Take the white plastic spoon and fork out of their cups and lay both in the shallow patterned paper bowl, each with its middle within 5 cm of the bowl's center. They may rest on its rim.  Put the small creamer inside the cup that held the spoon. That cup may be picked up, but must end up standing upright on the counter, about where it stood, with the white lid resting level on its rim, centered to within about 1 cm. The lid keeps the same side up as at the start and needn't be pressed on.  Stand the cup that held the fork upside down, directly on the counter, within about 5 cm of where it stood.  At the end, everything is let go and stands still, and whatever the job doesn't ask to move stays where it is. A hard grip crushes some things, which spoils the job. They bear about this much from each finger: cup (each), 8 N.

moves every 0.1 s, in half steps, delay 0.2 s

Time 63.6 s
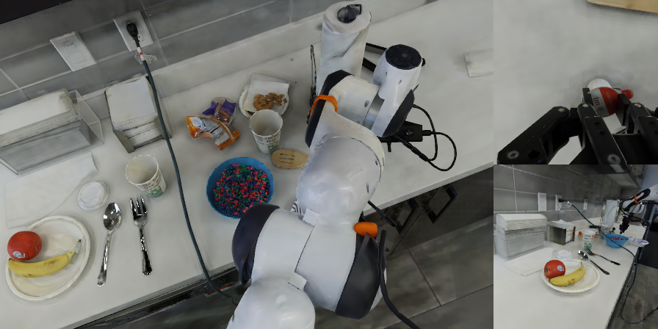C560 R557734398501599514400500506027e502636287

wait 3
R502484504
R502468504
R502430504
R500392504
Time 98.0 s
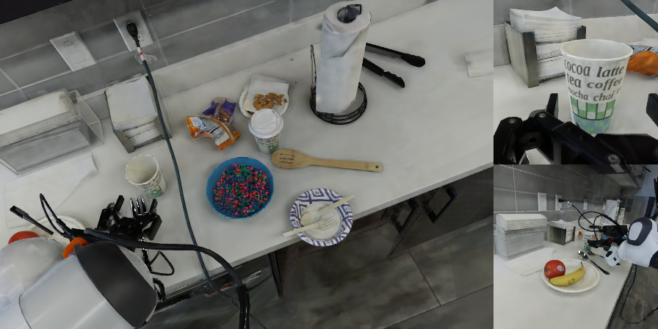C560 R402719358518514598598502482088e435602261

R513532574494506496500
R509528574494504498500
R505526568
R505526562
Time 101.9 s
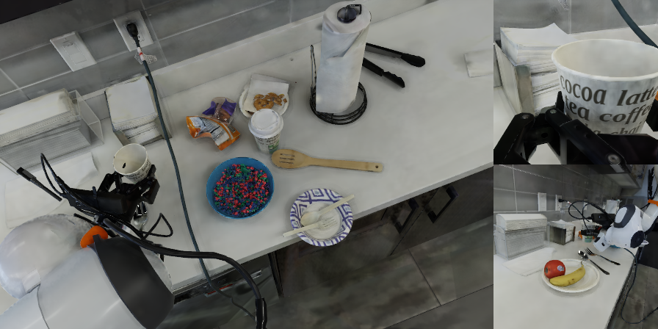C560 R403709373519516597598500481075e440600261

R508500500
R504500500
hold
hold
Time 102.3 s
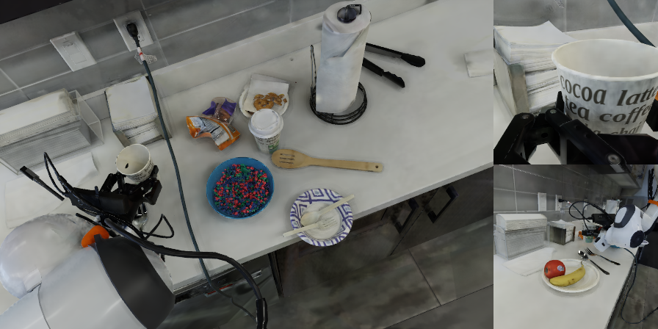C560 R405709373521516596598500479075e440600261

hold
R498510500
R498522500
R500538500
R498552500
R496564504
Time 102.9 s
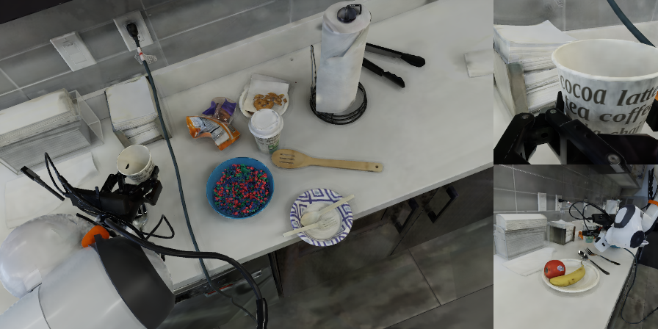C560 R405710373521517596598499479075e440601262

R494568506
R492562510506500504500
R488554514508498504500
R482538518508498504500
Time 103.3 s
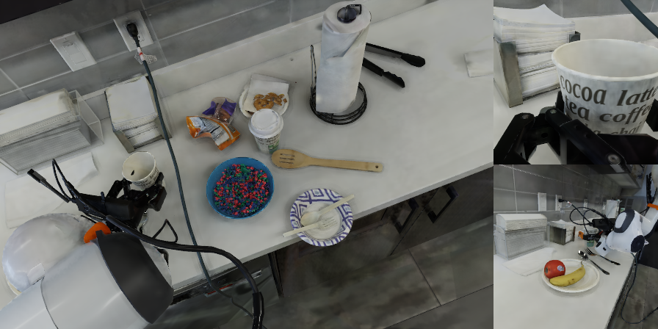C560 R407718371522519596598497478075e438603264

R480524518508496504500
R478514518508496504500
R478510518508496504500
R480508518508496504513
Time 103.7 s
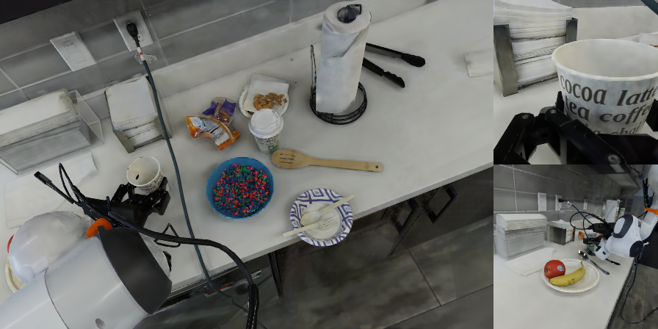C560 R407722371523519595597497477075e437605267

R480510516508496504513
R484512514508496504511
R488512510
R494508506
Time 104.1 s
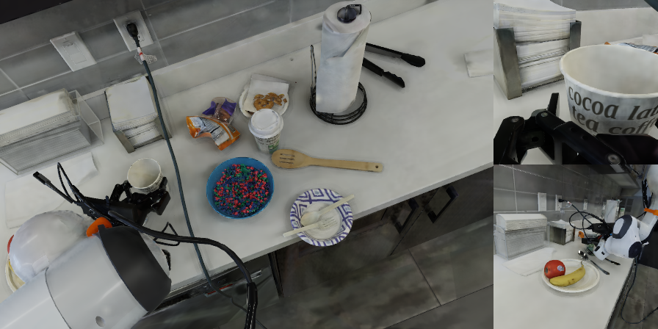C560 R406722373521517596598499479088e436606267

hold
R502496502
R504492500
R504494498
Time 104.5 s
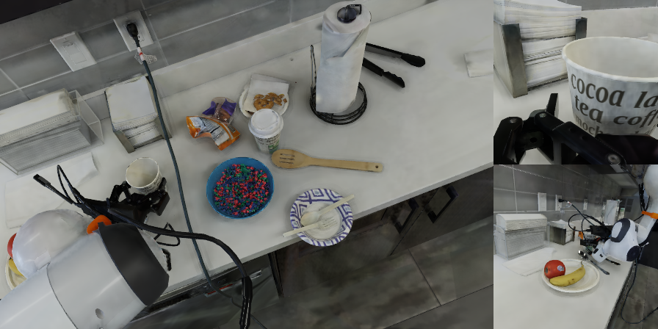C560 R404723373521516597598501479088e435609269

R502494496
R502496496
R502496496498500500493
R502496496498500500493
R502496496498500500495
